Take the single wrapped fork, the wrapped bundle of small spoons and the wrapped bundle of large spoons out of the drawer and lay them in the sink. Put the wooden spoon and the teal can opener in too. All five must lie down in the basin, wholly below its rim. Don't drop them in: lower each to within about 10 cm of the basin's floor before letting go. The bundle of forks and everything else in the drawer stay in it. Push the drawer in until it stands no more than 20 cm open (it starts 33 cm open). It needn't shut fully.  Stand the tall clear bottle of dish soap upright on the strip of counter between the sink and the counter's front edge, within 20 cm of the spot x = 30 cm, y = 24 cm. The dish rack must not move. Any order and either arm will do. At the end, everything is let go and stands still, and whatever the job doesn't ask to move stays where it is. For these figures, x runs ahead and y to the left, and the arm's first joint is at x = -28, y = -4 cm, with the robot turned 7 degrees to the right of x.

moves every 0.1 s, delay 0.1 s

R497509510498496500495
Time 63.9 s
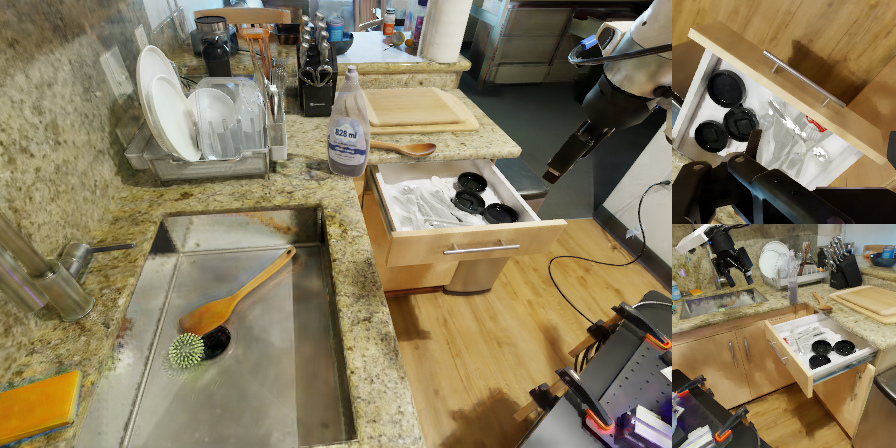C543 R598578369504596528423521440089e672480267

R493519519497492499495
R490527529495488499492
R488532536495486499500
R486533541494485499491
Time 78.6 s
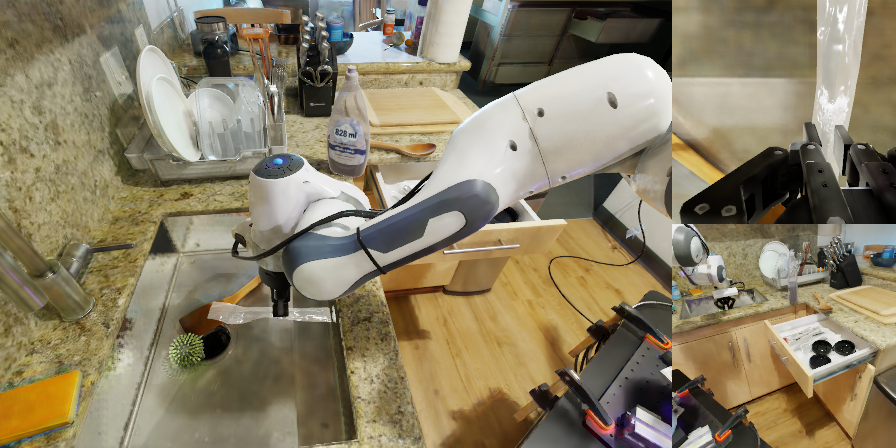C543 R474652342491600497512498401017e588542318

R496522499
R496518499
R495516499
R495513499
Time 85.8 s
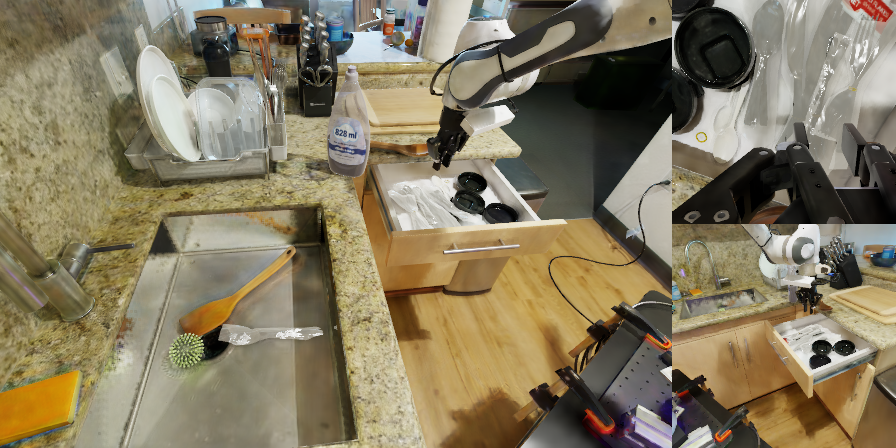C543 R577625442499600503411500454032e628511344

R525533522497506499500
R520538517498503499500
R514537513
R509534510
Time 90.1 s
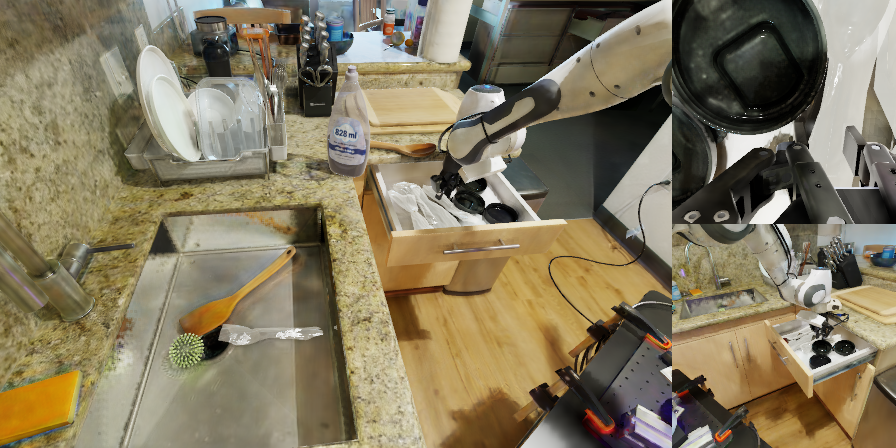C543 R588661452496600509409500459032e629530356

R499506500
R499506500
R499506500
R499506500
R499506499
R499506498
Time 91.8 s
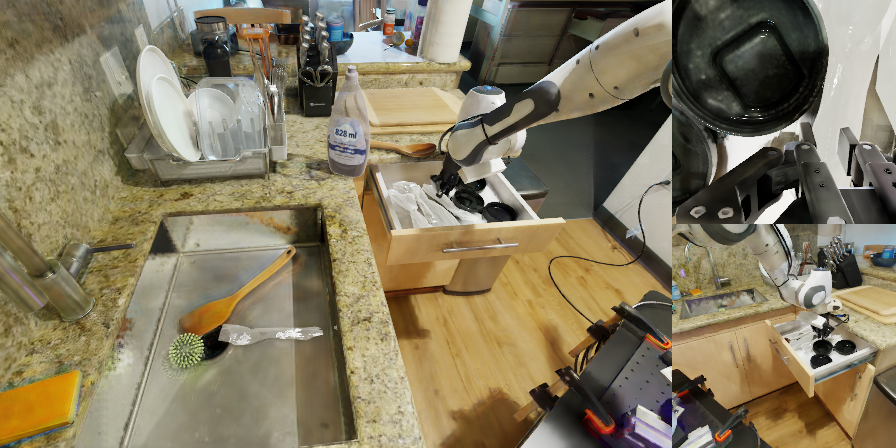C543 R587661454495599511409500459023e629530357

R500506494499500499478
R500506494499500499478
R500506494
R500506494
R500506494
R500506494
R500493494
R500481494
R500468494
R500456494
R502457494
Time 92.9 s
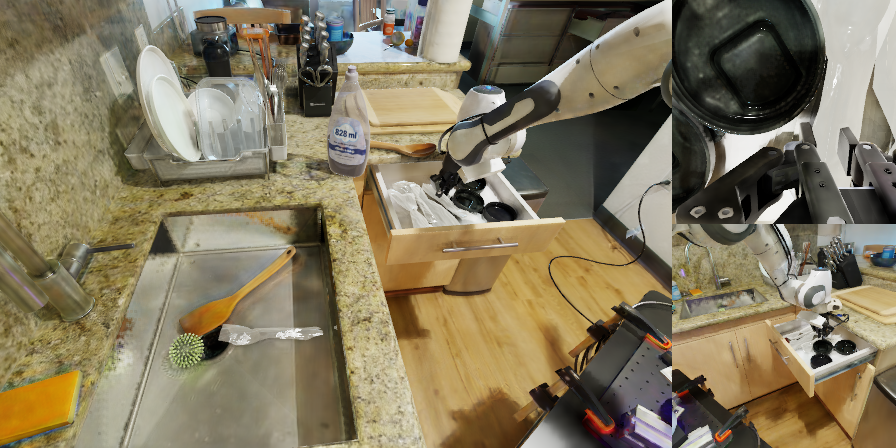C543 R586659454494599512409500459023e629530356

R504462492
R506471489497500498490
R506478488497500498490
R505481491
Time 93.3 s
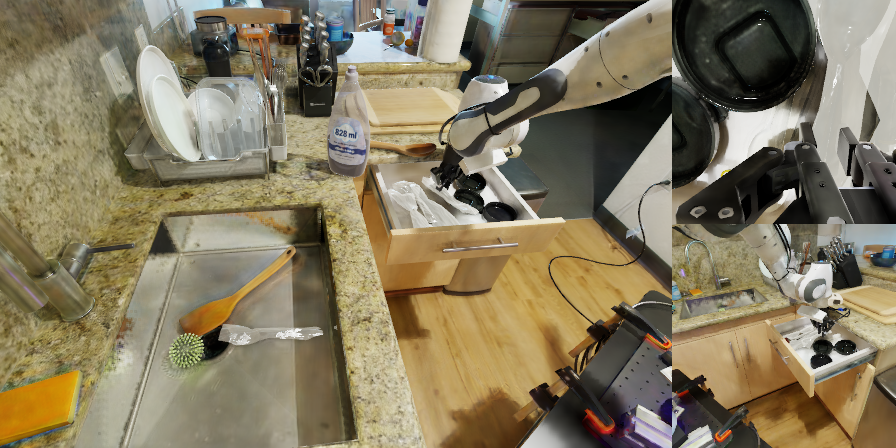C543 R586654453495599510409499459022e630526355

R503483496
R502487499
R501493501
R501499502
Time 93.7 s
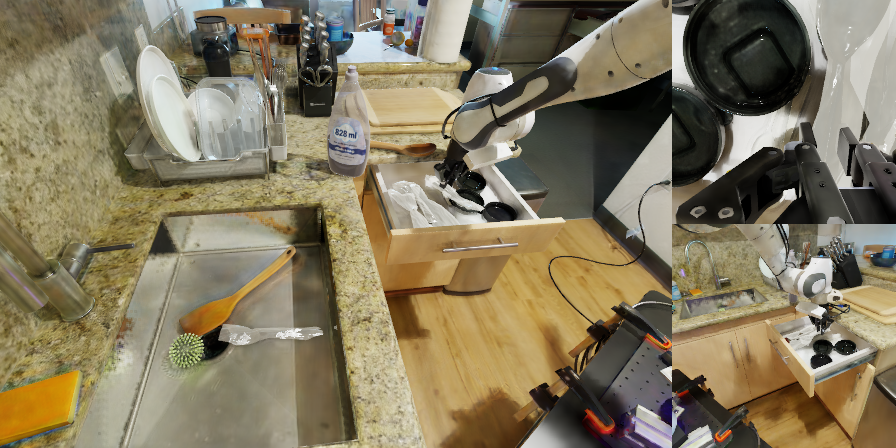C543 R587649451495599509409499459022e630523354

R500502503
R500504503
R500503504
R500503504
R500503504
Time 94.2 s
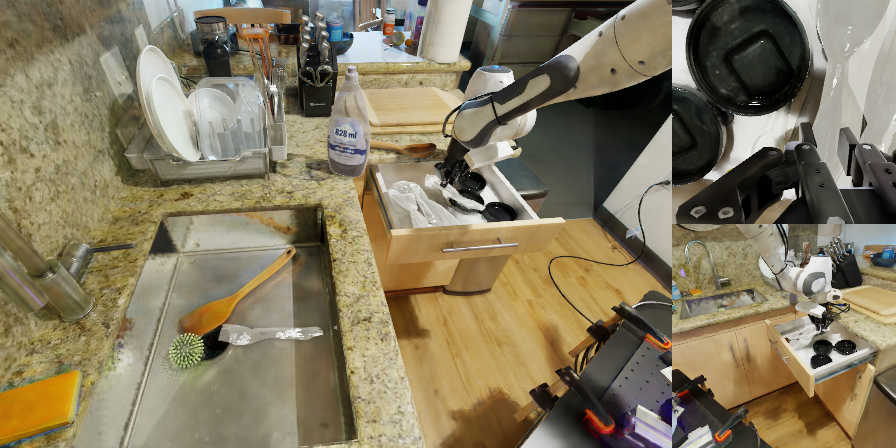C543 R587649451495599509409500459022e630522353

R500503504
R499503504
R499503504
R498502504
R498501504
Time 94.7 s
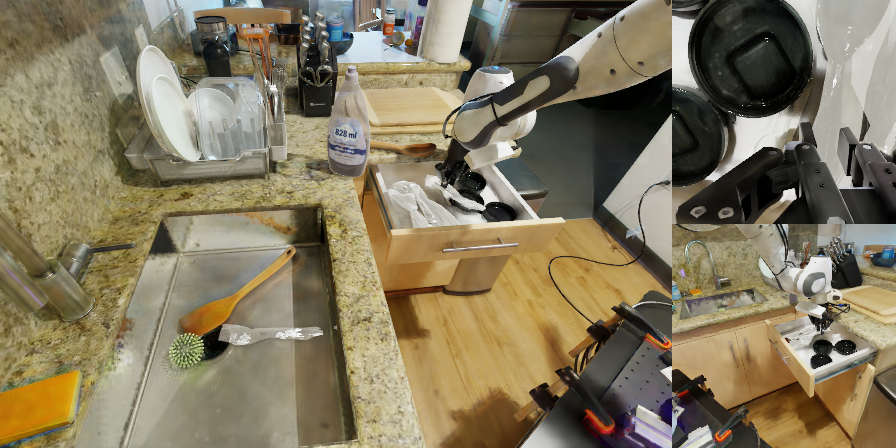C543 R588650451496600509409500459022e630522353

R498500504
R498500503
R499500502
hold
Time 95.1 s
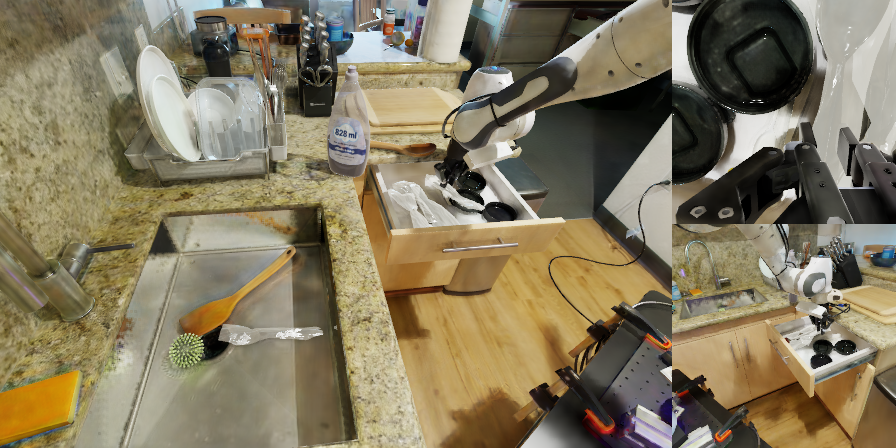C543 R587650452496599509409500458022e630522353

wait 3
R502482485
R504464469
R506446454
R510433440
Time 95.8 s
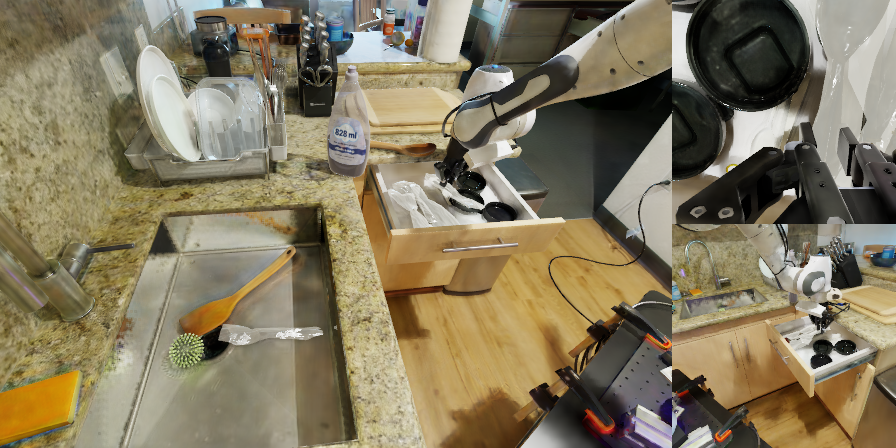C543 R586646450495599510409500458022e631518351

R511444447
R512445441
R512447437
R506454436499500499490
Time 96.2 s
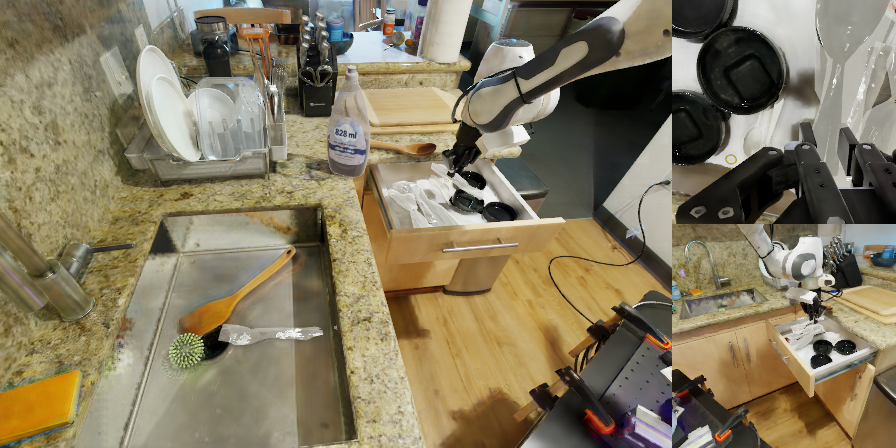C543 R586630439495599511409500458022e633504341

R499458436499498499490
R490468439499495500490
R484476442499492500490
R479485447499490500490
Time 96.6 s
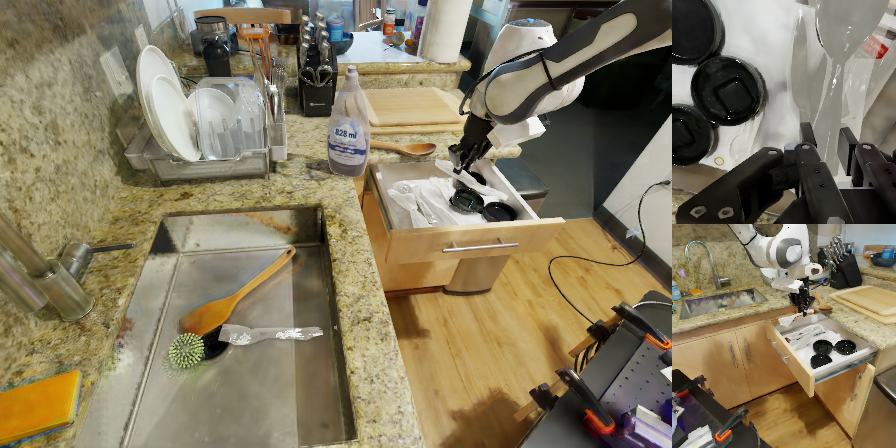C543 R582620426495599511411500454022e635495331

R474490451499489500490
R472494455499489500490
R470495457500489500490
R469495459500489500490
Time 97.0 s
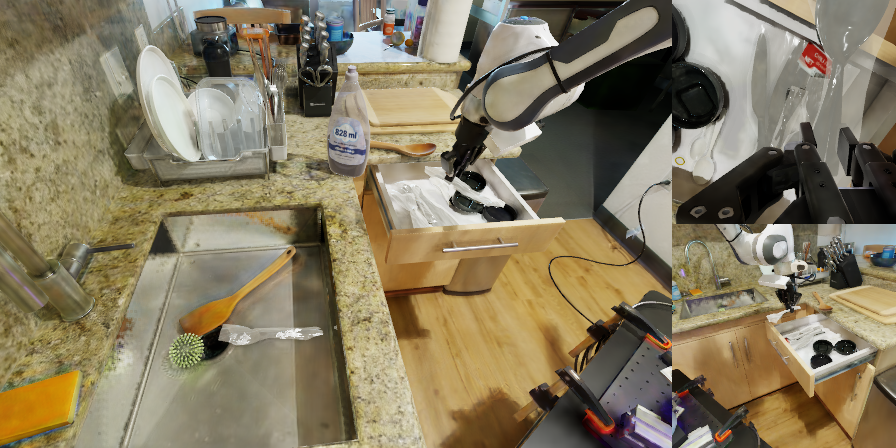C543 R572619415494599509417500445022e634492327

R469495460501489501490
R469494461501489501490
R469494461501489501490
R470494461500488501490
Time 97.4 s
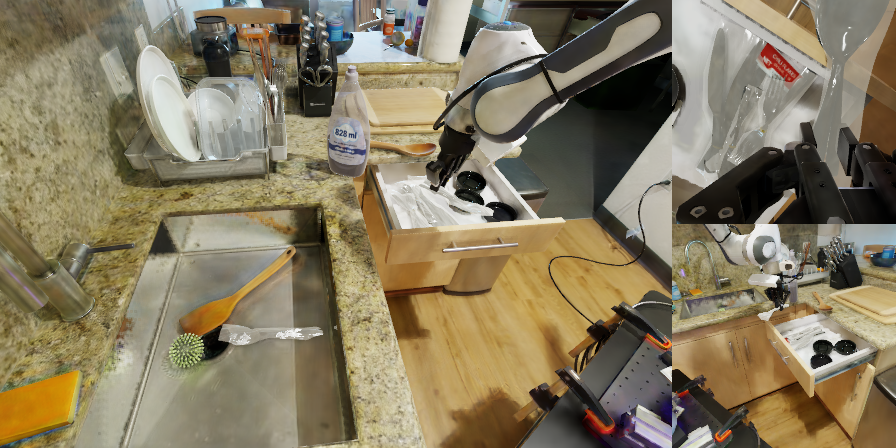C543 R559619404492599509424500435022e631492324

R469494462500488501490
R469494463501488501490
R468494464501488501490
R467494465501488501490
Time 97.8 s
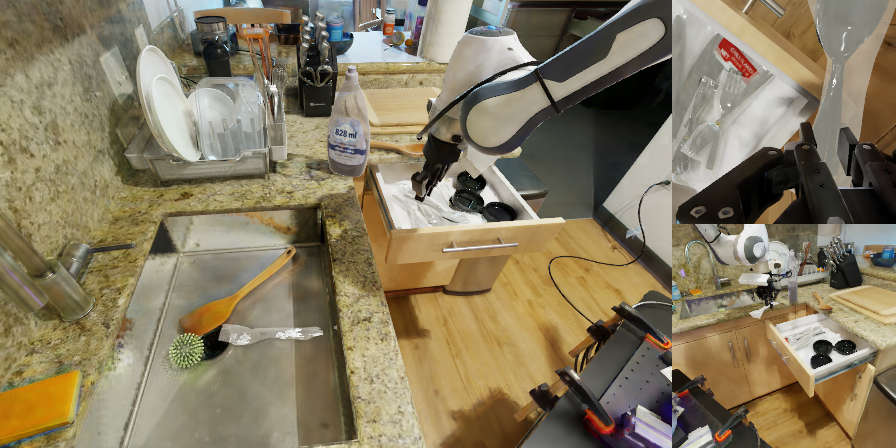C543 R549619396491599509431500428022e629492322

R467495466501488501490
R466495467501488501490
R465496468501487501490
R463497469500487501490
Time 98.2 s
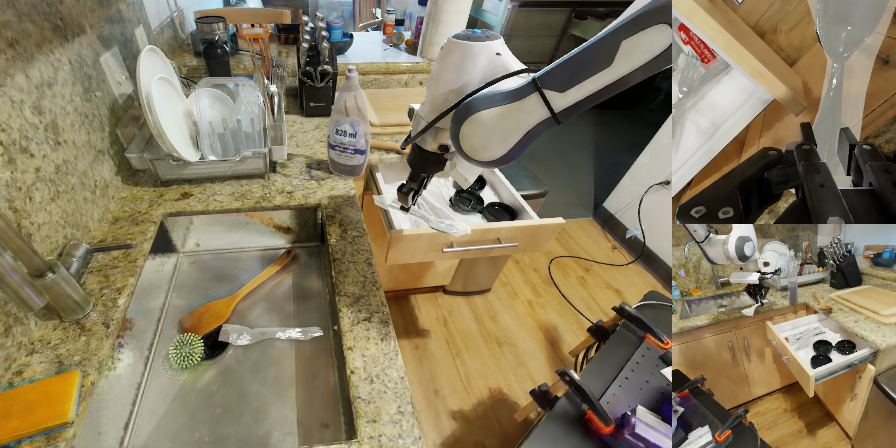C543 R539618386489599508439500421022e627492320

R462499470500487500490
R462500471500487500490
R462501470500487500490
R463501470499487499490
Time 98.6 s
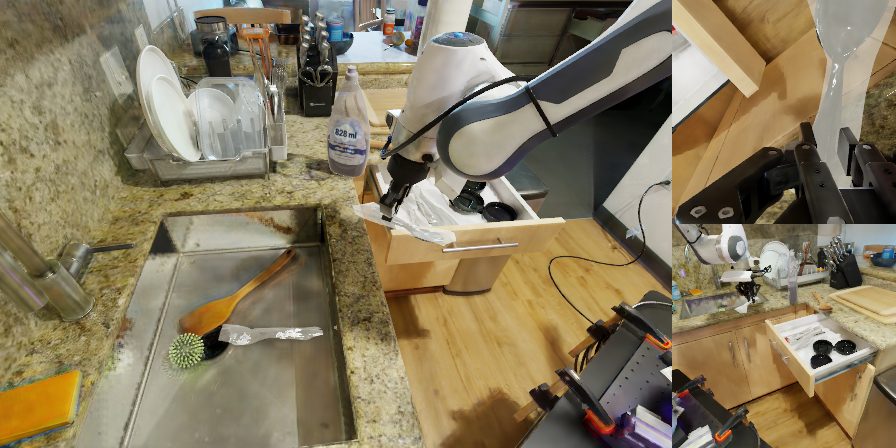C543 R527617377487599509448501415022e623494319

R463501469499487499490
R463501470499486499490
R463500470499486499490
R464500469498486498490
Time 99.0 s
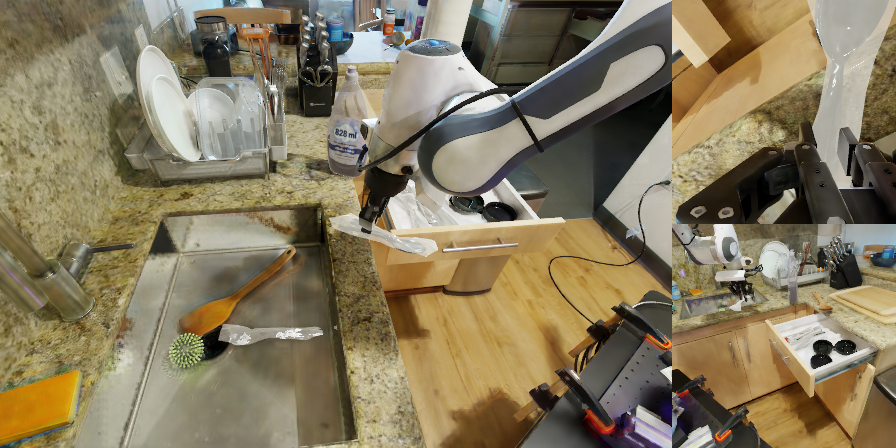C543 R516617368485599508457500410022e619496318

R464500469498486498490
R463500470499486498490
R463500470499486499490
R463500470499486499490
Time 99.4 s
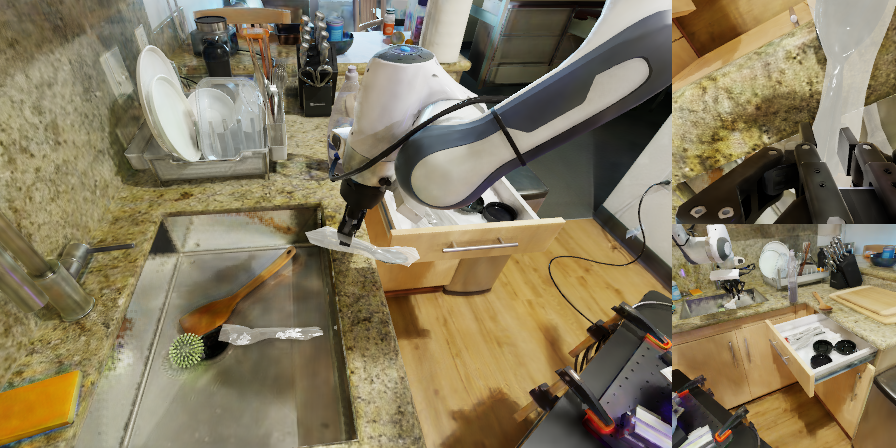C543 R504617359484599506468500405022e614500318

R463500469499486498490
R462499470499486498490
R462499470499486498490
R461499470499486499490
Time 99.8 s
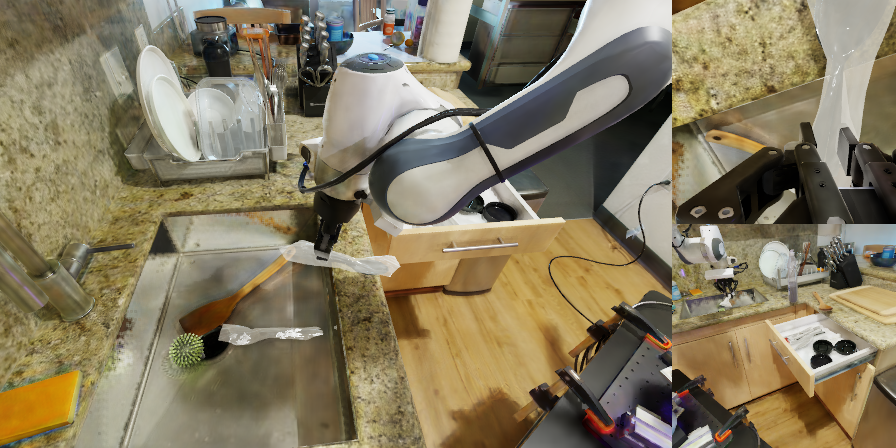C543 R493617350483598504479501402022e608505317

R461499470499486499490
R461499470499486499490
R461499470499487499490
R460499470499487499490
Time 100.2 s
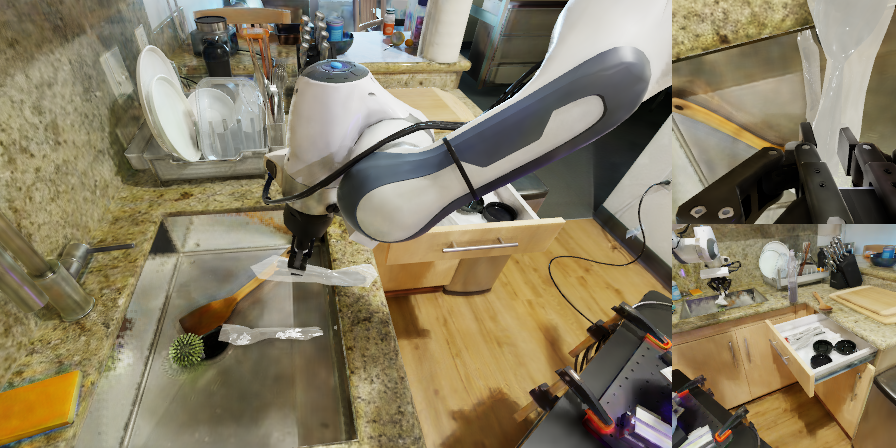C543 R482617342482598503490501401022e603511316

R460499470499486499490
R460503471498485499490
R460506471498485499490
R463515474499486499490
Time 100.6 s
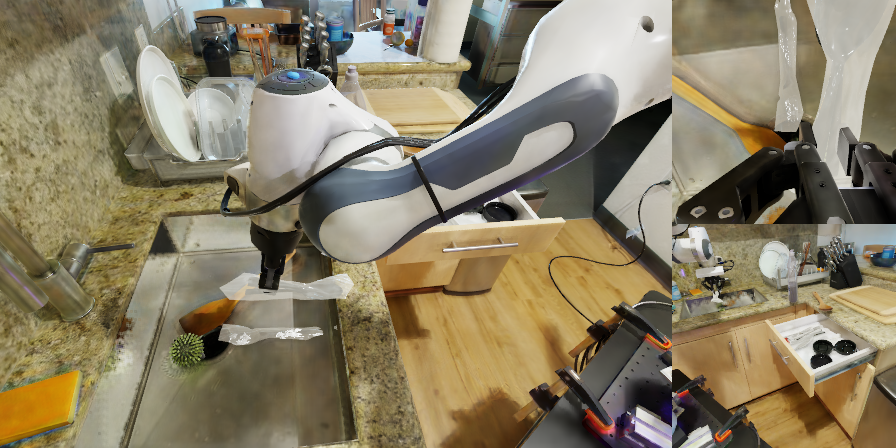C543 R471618332482598500502501400022e596519313

R466524477499487499490
R475534483499491499490
R482541488498494499490
R490544495498496499490
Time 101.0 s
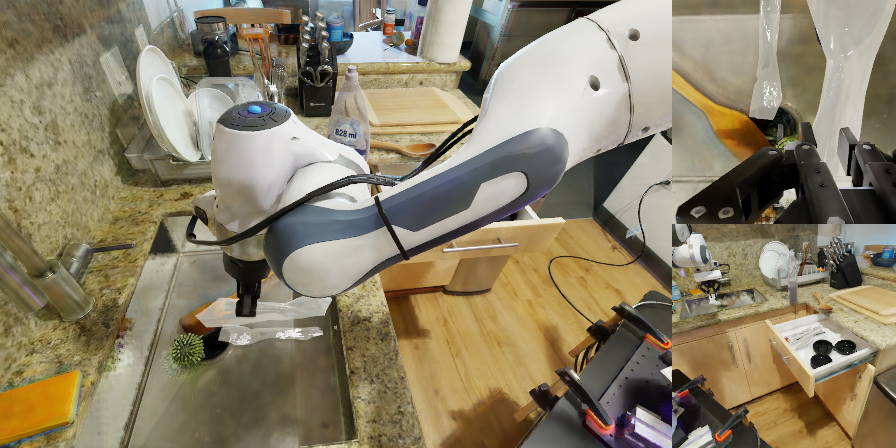C543 R464627326482598499510501400022e590529312

R495544499499497500490
R496543501499497501490
R496542501500497502490
R497542501500497502490
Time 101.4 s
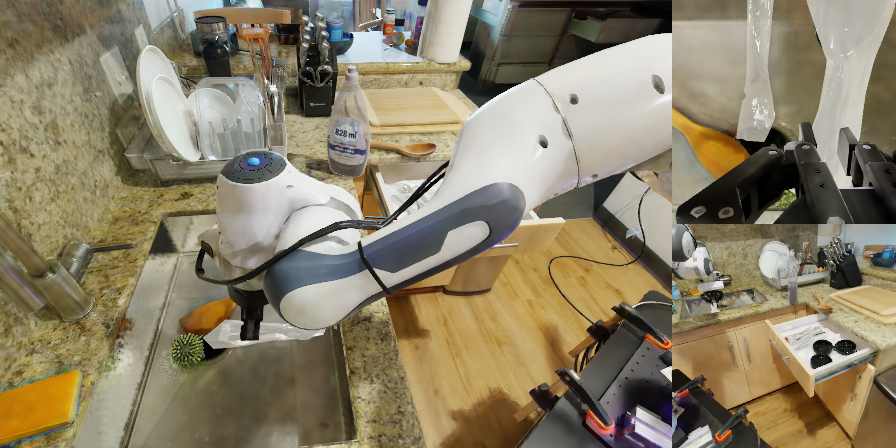C543 R465642326484599498510499401022e587538312

R497541501500497502490
R496529501500497502490
R495524501500497502490
R494520501500497502490
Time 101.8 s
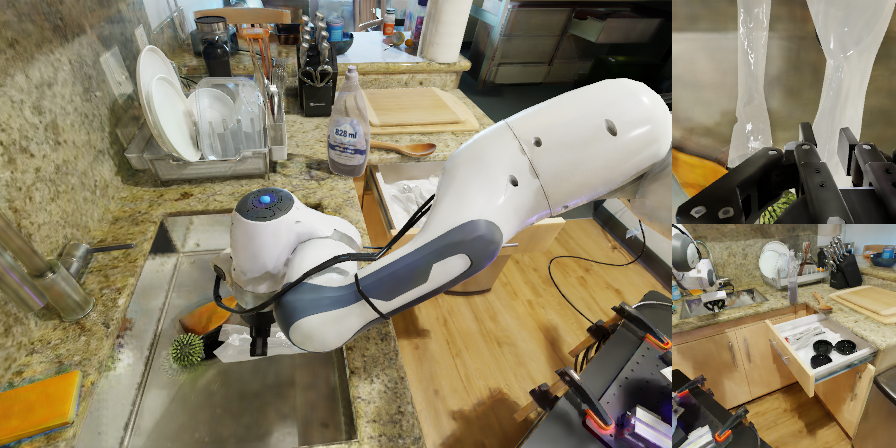C543 R466654326484599497510499401022e586545313

R493518501501498502490
R493513501
R493512501
R493509501
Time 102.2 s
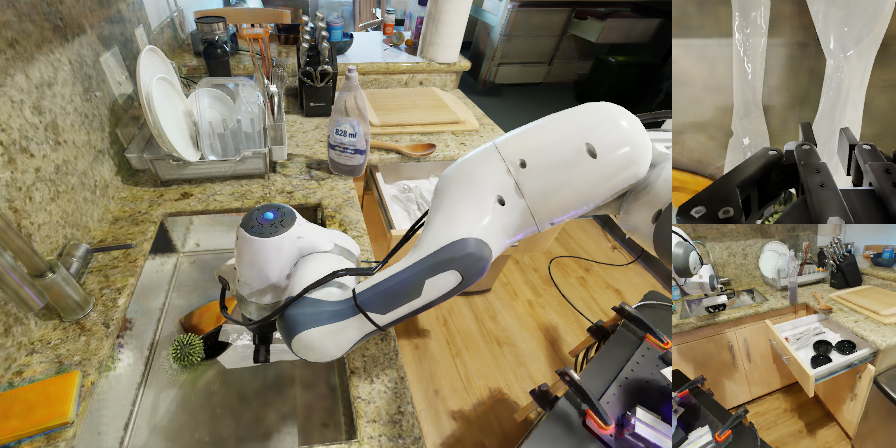C543 R466660326484599498511499401022e585549312

R494508501
R494507501
R494507501
R494507501
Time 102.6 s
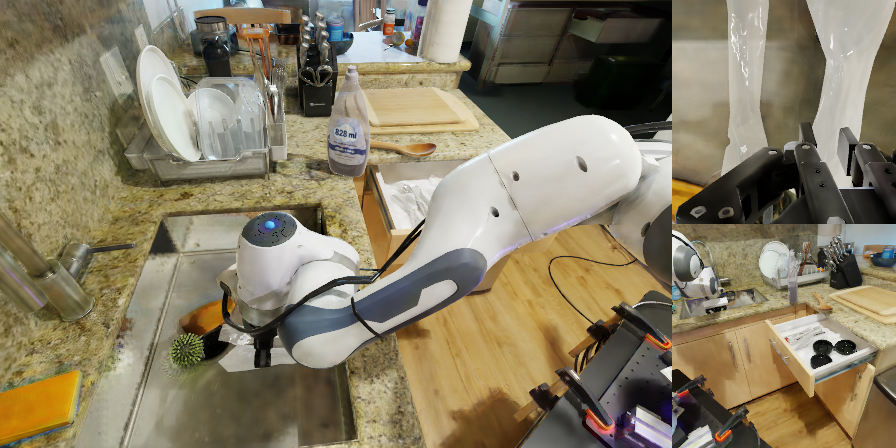C543 R466663326484599498511499401022e585552312

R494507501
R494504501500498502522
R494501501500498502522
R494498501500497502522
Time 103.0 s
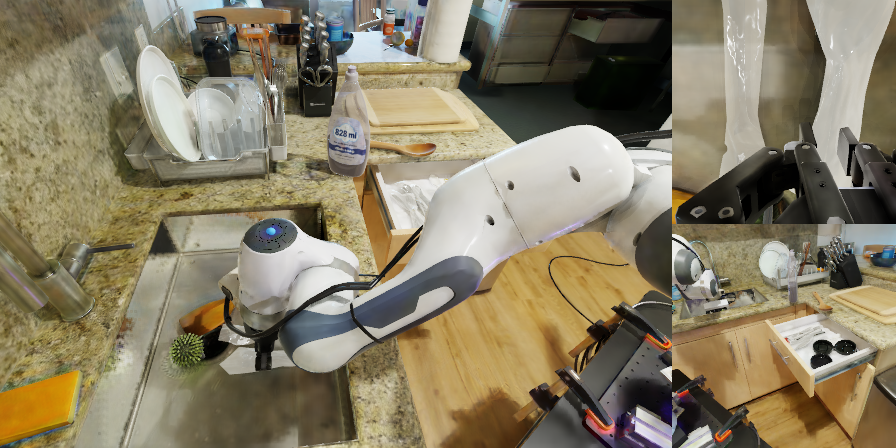C543 R466666326484599498510499401030e585554312

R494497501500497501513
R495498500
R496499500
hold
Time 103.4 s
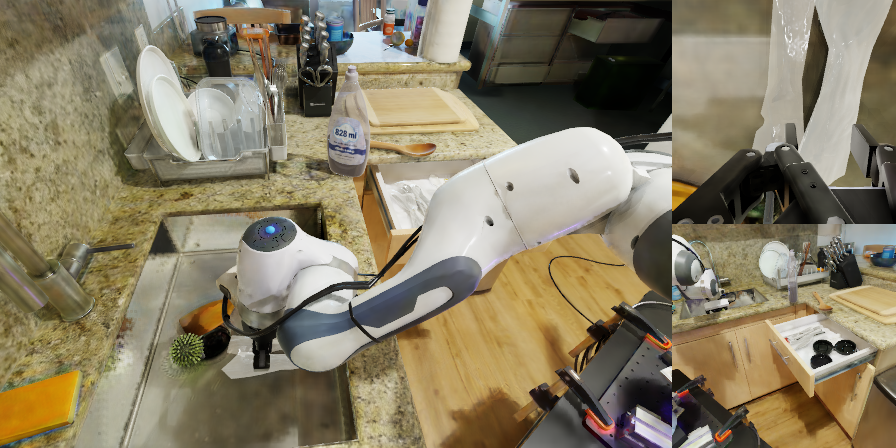C543 R464665326483598498512500401044e585555312

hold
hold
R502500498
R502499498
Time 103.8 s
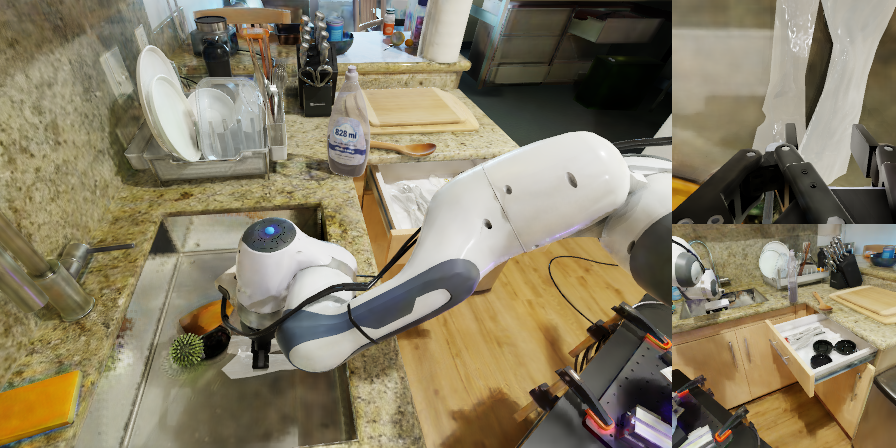C543 R464665326482598498513501401044e585556311

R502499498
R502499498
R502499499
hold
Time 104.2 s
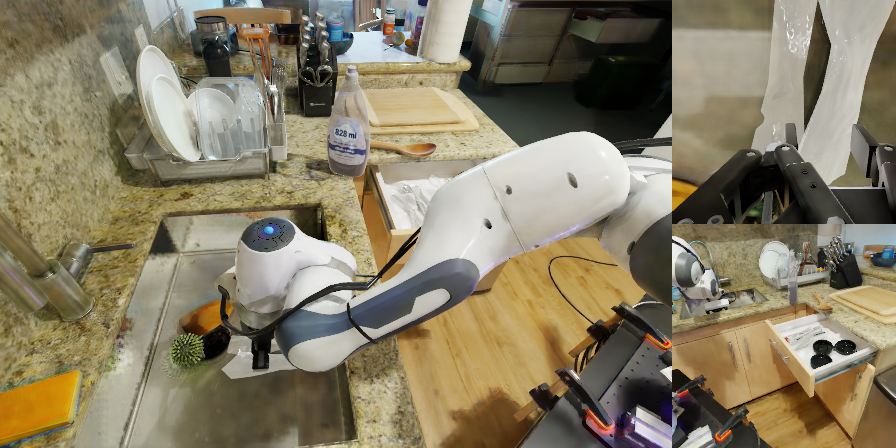C543 R464665326483598498513500401044e584556311

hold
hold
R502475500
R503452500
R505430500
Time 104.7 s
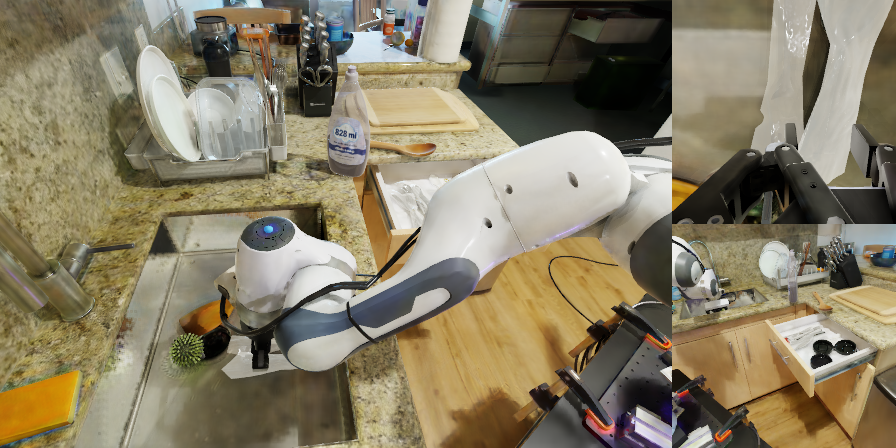C543 R463662326482598498513500401044e585553311

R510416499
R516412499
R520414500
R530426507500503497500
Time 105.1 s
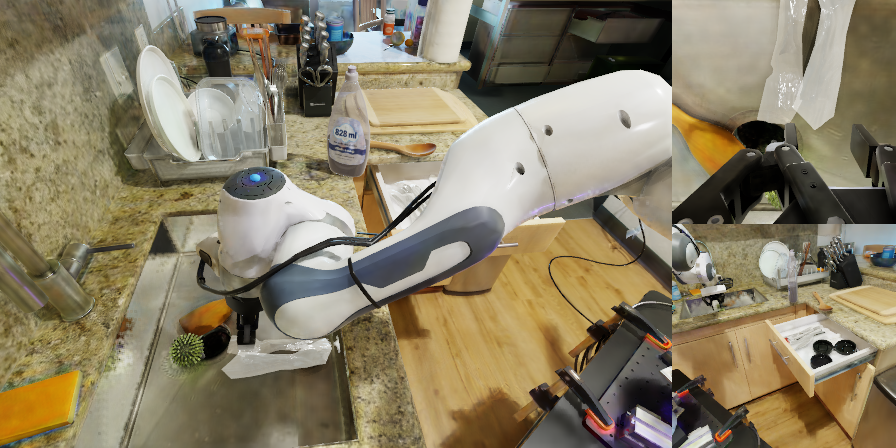C543 R461637327481598498513500401044e587539312

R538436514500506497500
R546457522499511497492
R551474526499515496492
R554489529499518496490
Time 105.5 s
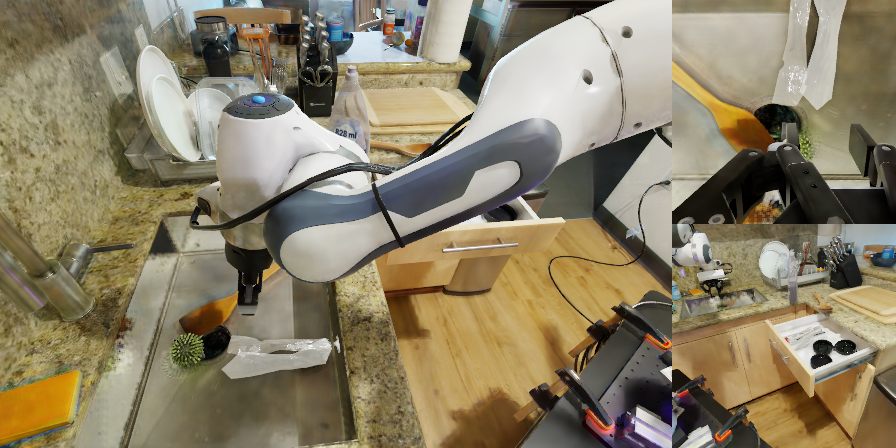C543 R467621333482598498507499400036e593525314

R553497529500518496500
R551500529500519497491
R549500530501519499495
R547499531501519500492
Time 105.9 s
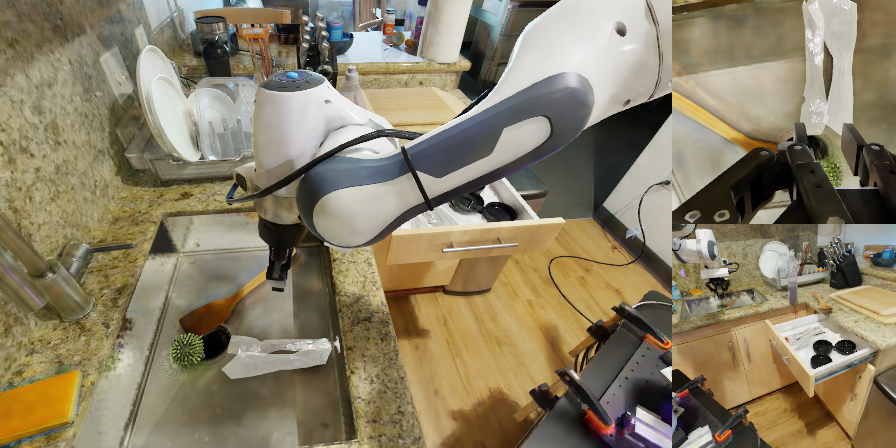C543 R480621342487599499492498400027e599517317

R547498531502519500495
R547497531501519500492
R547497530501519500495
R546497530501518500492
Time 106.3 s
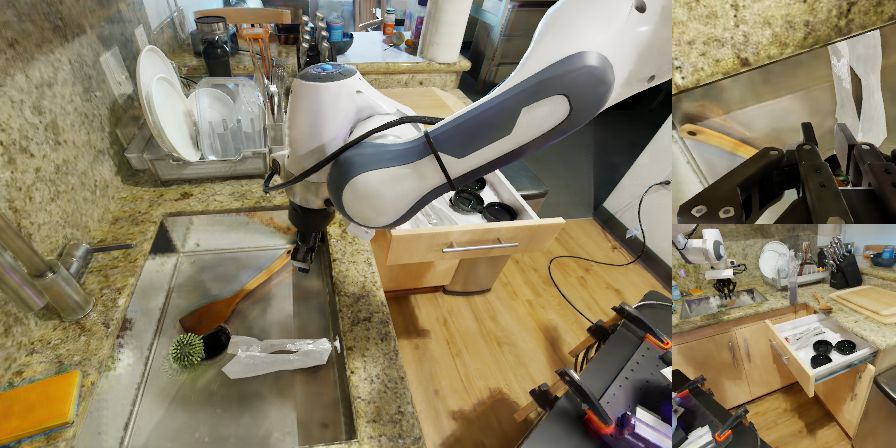C543 R491621352489599500476498403018e604511319

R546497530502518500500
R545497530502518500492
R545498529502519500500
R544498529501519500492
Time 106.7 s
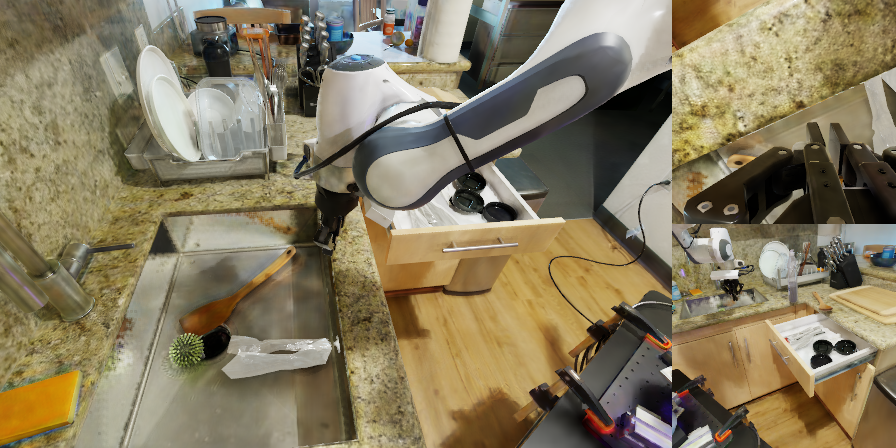C543 R502621362491600502462499408009e608507321

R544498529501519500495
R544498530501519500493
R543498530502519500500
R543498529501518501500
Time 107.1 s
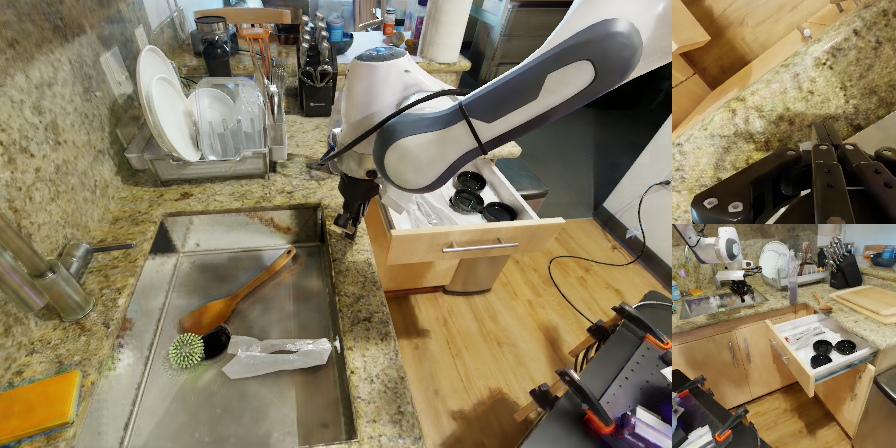C543 R513621372494600503447499415001e612504322

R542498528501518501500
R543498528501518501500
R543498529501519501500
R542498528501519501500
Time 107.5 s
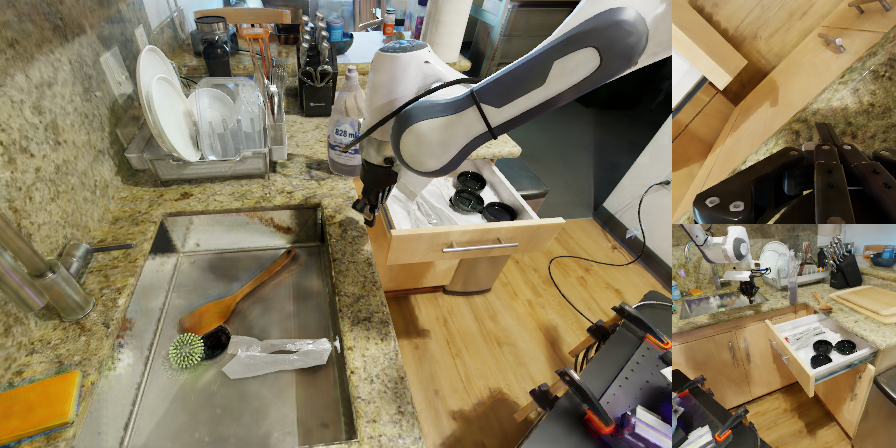C543 R523622382496600503435500424000e616502324

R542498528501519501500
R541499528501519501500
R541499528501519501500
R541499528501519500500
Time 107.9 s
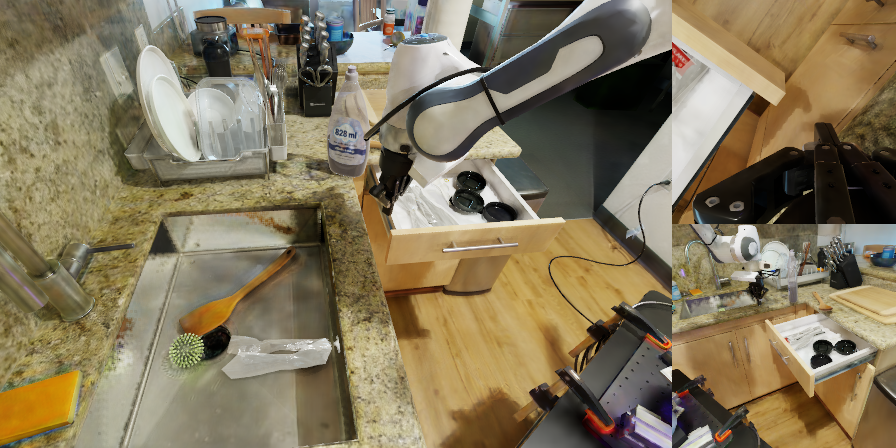C543 R534622391497600502424499435000e619501326

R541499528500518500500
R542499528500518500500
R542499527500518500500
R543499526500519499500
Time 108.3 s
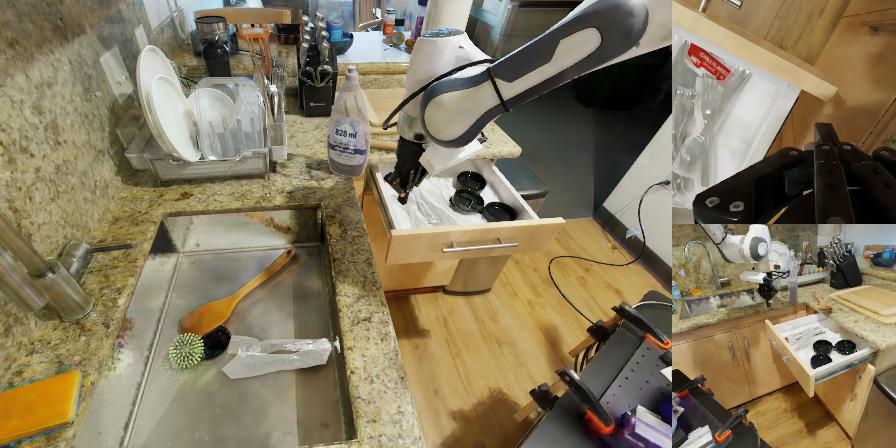C543 R544622402498600502415499447000e622500328

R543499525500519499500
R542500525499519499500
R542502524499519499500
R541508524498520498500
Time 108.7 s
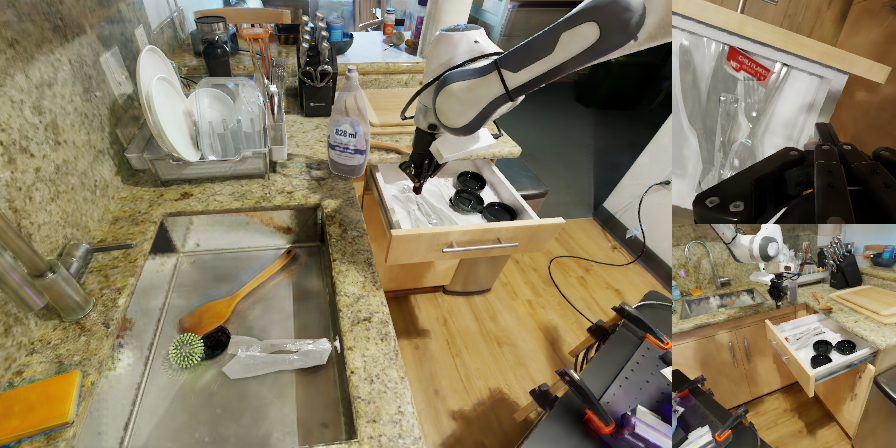C543 R555622411498600502408499461000e625500331

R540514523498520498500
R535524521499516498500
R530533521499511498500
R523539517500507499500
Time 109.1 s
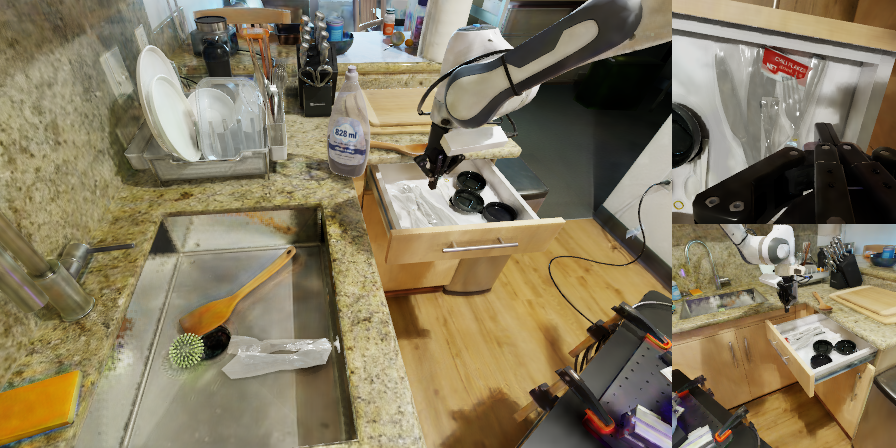C543 R566626417500600500403500474000e626502334

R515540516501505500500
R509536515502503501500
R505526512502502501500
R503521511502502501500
